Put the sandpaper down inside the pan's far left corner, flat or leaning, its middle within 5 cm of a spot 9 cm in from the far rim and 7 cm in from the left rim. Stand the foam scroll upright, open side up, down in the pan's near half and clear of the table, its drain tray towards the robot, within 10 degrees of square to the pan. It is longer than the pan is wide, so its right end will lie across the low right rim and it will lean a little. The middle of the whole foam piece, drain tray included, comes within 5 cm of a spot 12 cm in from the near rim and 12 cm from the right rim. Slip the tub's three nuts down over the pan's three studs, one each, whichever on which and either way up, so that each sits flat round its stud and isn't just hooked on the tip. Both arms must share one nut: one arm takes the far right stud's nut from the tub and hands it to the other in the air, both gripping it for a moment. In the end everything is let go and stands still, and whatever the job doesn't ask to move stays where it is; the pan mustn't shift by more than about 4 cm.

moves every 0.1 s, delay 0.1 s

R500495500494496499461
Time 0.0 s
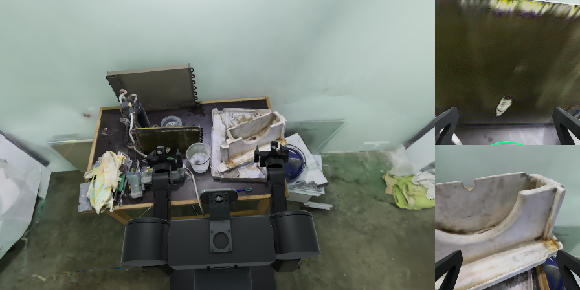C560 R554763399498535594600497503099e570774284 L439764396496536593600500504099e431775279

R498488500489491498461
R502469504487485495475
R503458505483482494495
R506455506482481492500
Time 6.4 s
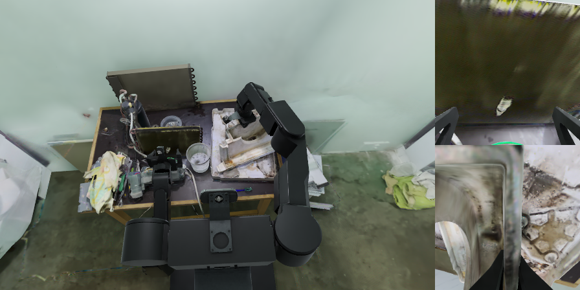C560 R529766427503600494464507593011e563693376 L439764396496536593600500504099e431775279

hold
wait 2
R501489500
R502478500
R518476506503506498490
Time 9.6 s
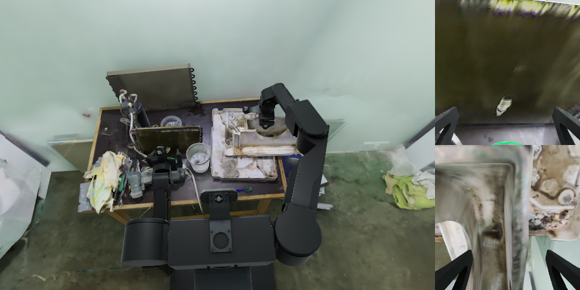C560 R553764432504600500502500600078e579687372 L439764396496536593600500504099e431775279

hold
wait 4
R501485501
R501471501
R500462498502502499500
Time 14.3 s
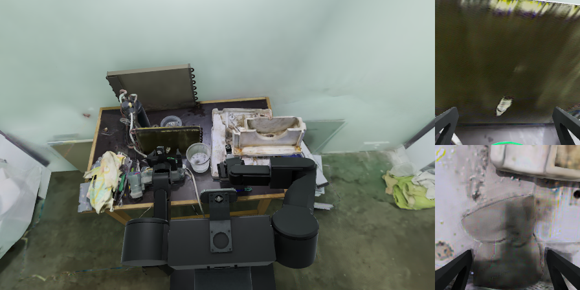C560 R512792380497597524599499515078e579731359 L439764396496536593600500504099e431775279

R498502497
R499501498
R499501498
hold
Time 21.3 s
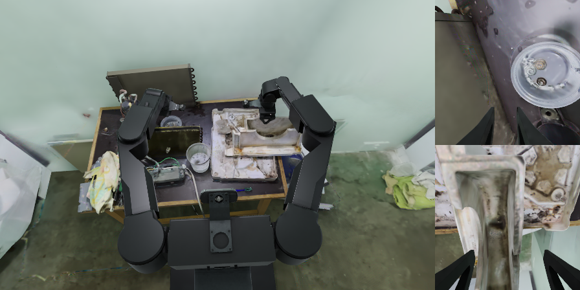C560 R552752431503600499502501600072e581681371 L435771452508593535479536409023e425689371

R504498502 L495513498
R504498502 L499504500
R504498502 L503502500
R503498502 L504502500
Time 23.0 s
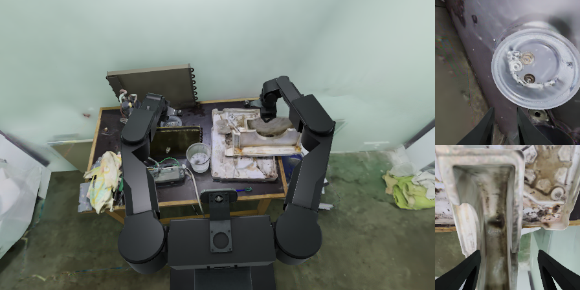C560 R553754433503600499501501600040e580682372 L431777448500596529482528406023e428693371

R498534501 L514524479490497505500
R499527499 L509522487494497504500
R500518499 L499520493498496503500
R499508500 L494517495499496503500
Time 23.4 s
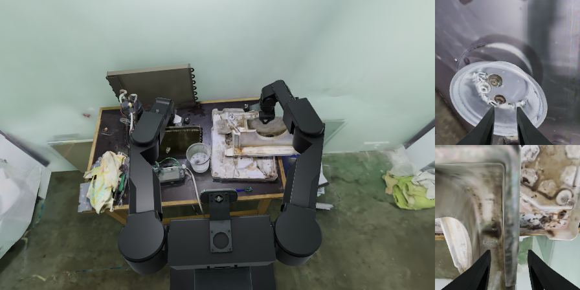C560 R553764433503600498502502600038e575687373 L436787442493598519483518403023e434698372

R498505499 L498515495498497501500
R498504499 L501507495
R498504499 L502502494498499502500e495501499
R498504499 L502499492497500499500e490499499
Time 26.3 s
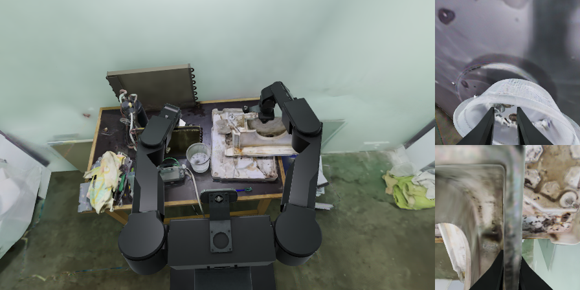C560 R553766433503600497502503600010e574687374 L440794444492596526467522408023e438702372

L500504500
L504500501
L506500501
L507501501
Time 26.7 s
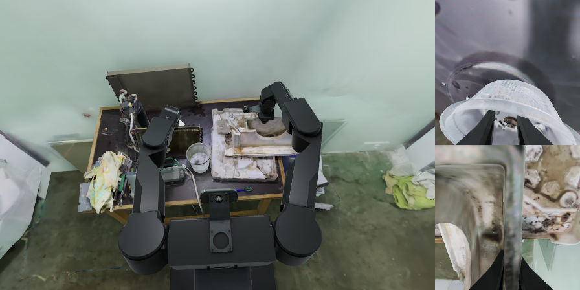C560 R553766433503600497502503600010e574687374 L439794444490596526468521408023e440704372

L507500501
L506501501e502501500
L503501500
L506503498500498496500
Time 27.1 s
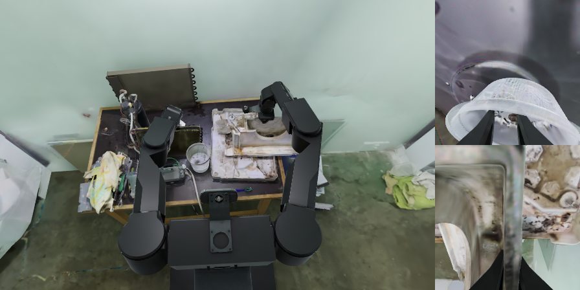C560 R553766433503600497502503600010e574687374 L441794445491596527468522408023e441704372

L499501499
L500501498
L498500499e500498500
L494500500e500498500
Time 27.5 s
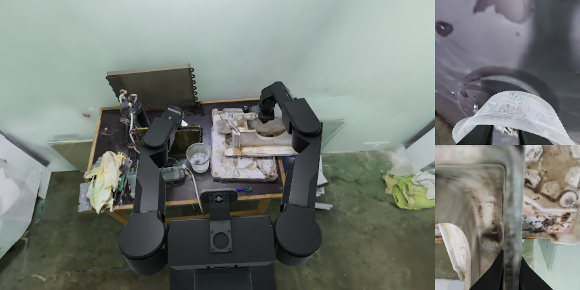C560 R553766433503600497502503600010e574687374 L444795444494596526469523408023e440704372

L487497502500502505500
hold
L497500501
hold
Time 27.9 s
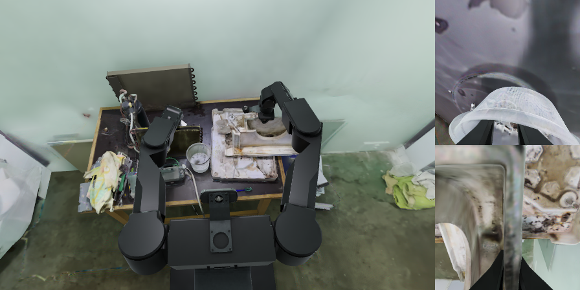C560 R553766433503600497502503600010e574687374 L441794444492596526467522408023e440704372

hold
hold
hold
hold
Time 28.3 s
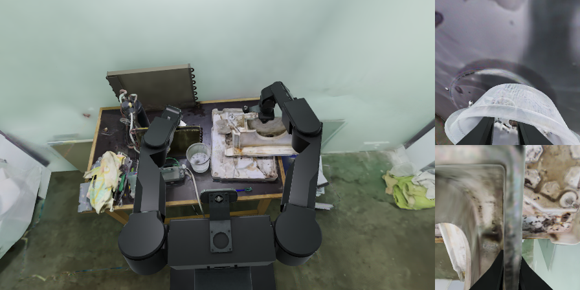C560 R553766433503600497502503600010e574687374 L440795444490596526467521408023e441704372

hold
hold
R499488499 L501499501500500500477
R499477499 L501499501500500500477
R497473492500499499490 L502499501501500501490
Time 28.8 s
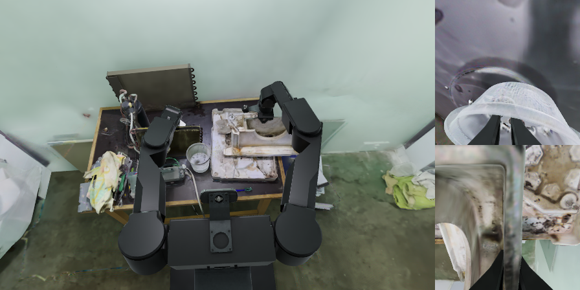C560 R550762432502600496502504600011e575685373 L439794444490596526468522408000e441704372

R497476484499500499490 L505501499
R489490465496498499490 L507502498
R477499453494497499490 L503501499
R471503449494494499490
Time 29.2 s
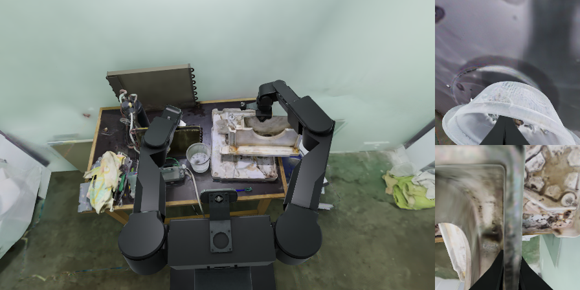C560 R546756423503600492507507599011e582681371 L440794444490596527467522408000e441703372

R472504453495494500490
R484509469496496500490e504492498
R496516482498498500490e499496500
R504520494
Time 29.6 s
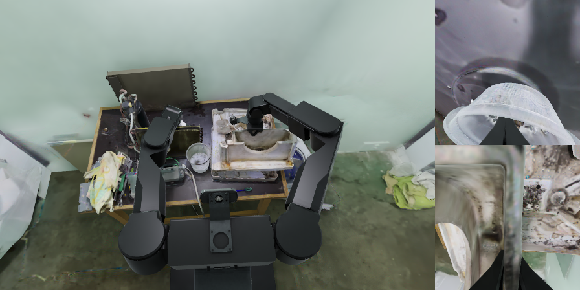C560 R538760410503599487503513599011e585680369 L440794444490596527467522408000e441703372

R503521497
R502519497
R501520495
R501512498
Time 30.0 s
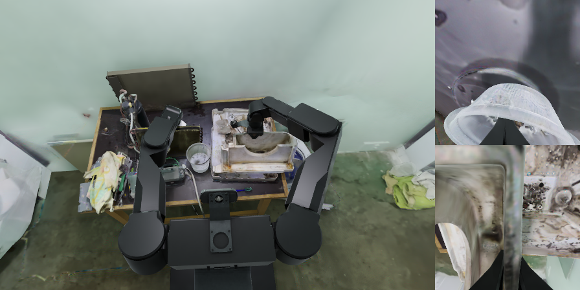C560 R539765410503599488502512599011e585681370 L440794444490596527467522408000e441703372

R501506499
R502504499
R501504499
R502504499
R502504499
R501504499
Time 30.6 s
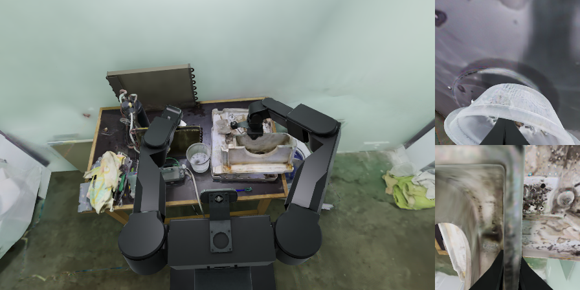C560 R539766410504599488502512599011e584682370 L440794444490596527467522408000e441703372

R500503499
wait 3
L500497501
L500494503
L500485504
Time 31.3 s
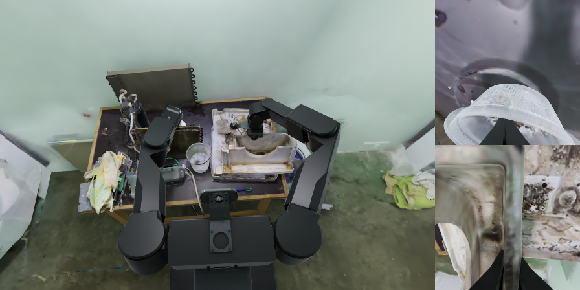C560 R539766410504599488502512599011e584683370 L441794444491596527467522408000e440703372

L498476505
L503471511505493496500
L498465520510485495500
L496471519510484494500
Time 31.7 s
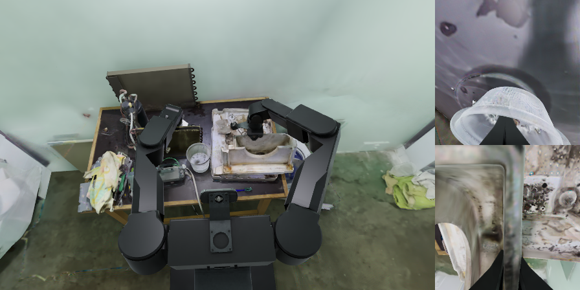C560 R539766410504599488502512599011e584683370 L442790445489595528477525406000e436702372

L499480515508486494500
L500487509505493496500
L498491506502498498500
L494495503
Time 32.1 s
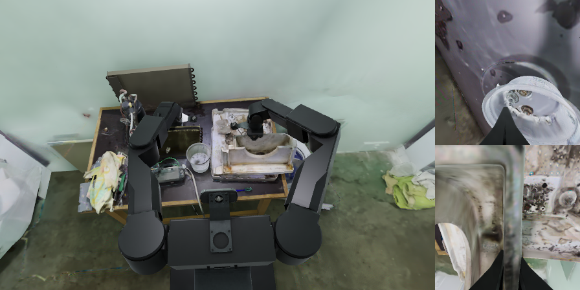C560 R539766410504599488502512599011e584683370 L444785448491594534489533406000e430701371

L491494504
L492494504
L492494504
L492495504
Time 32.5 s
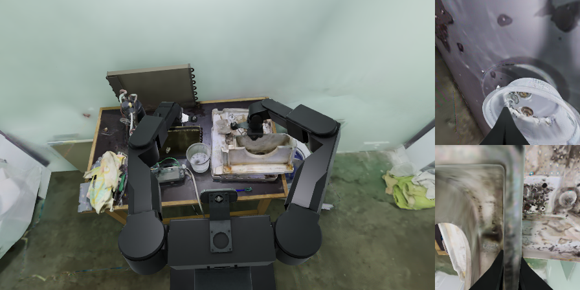C560 R539767410504599488502512599011e584683370 L444785448492594534489533406000e430701371

L494496503
L495497502
L498497502
L499497502
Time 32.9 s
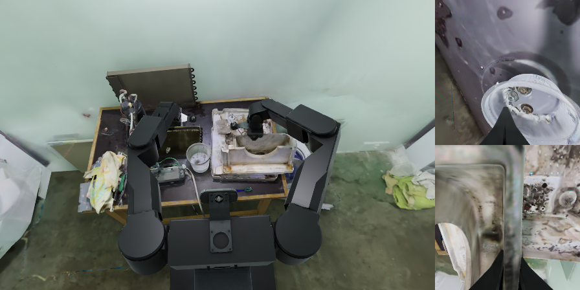C560 R539767410504599488502512599011e584683370 L442785448491594534490533406000e429701371

L499497502
L500497502
L501498502
L500499501
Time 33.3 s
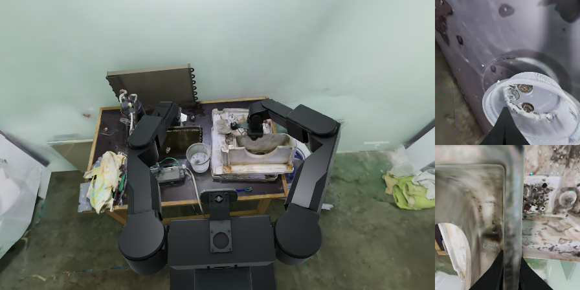C560 R539767410504599488502512599011e584683370 L442785448491593534490533406000e429700371

hold
L503500500
L502500500
L502500500
L502500500
L502500500
L502500500
hold
L502509499500503500500
L503518498500506500500
L502524496499505502500
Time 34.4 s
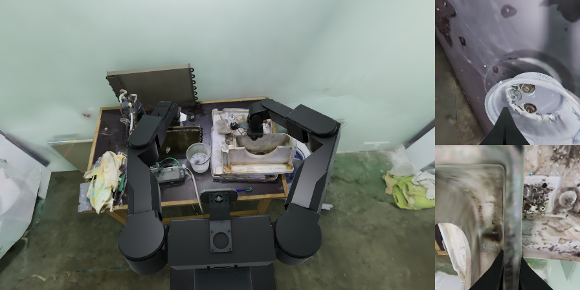C560 R539767410504599488502512599011e584683370 L441785450493593536487535407000e431701371

L505526494498503502500
L506526492497502501500
L503522493
L499516496
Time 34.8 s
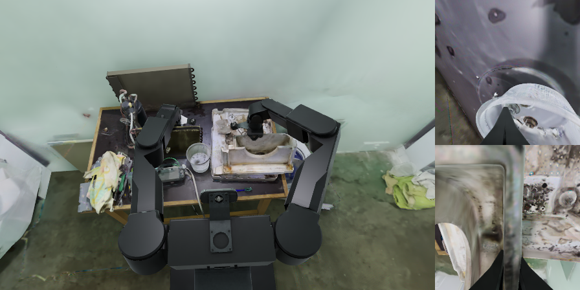C560 R539767410504599488502512599011e584683370 L442791449494593535484534407000e436703371

L500513496
L503512495
L504511494
L502510491497500501500
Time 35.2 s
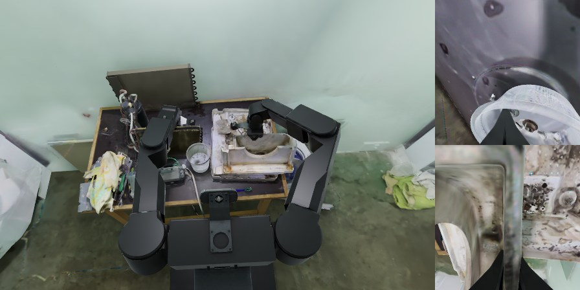C560 R539767410504599488502512599011e584683370 L441792450493593535484534407000e439704372

L501509487496500501500
L500508486495501500500
L500508486495501499500
L494502494
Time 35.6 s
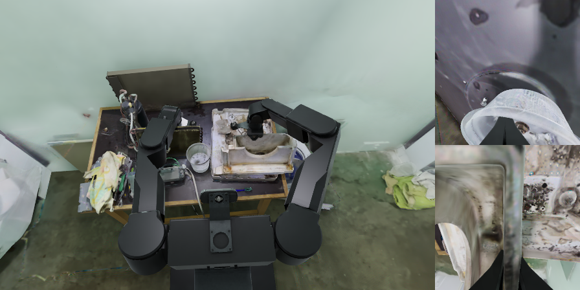C560 R539767410504599488502512599011e584683370 L442793446491595531483529406000e438704371

L497498499
L498488496497500496500
L497476492495499493500
L496473493496500491500
